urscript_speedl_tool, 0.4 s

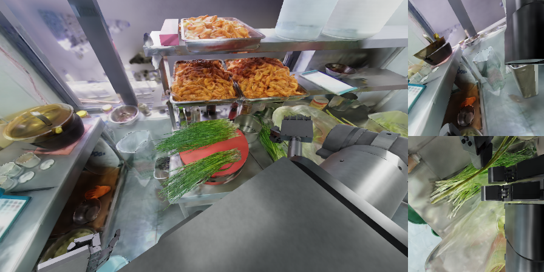R 445 586 503, 23 97 3, -90 22 -37, 14, tips -109 -56 138, -104 -72 134, -77 -85 135, -52 -80 41, -35 -101 41. L -520 716 39, -68 36 64, 69 3 72, 168, tips -105 4 160, -204 186 113, -181 211 113, -46 83 41, -28 103 40. Base. Head -32 48. Camera 776, 0 74 67, 100 0 0

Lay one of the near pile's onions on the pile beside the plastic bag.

speedl(in_tool([0.016, -0.112, 0.159, 0.08, 0.15, 0.66]), a=5) # right
rq_move(237) # right
set_thumb([0.000, 0.000, 0.000]) # right
set_index([0.000, 0.000, 0.000]) # right
set_middle([0.000, 0.000, 0.000]) # right
set_ring([0.000, 0.000, 0.000]) # right
set_little([0.000, 0.000, 0.000]) # right
speedl(in_tool([0.000, 0.001, 0.000, 0.00, 0.00, 0.00]), a=5) # left
rq_move(0) # left
set_thumb([0.000, 0.000, 0.000]) # left
set_index([0.000, 0.000, 0.000]) # left
set_middle([0.000, 0.000, 0.000]) # left
set_ring([0.000, 0.000, 0.000]) # left
set_little([0.000, 0.000, 0.000]) # left
set_base([0.000, 0.000, 0.000])
set_head([0.00, 0.00])
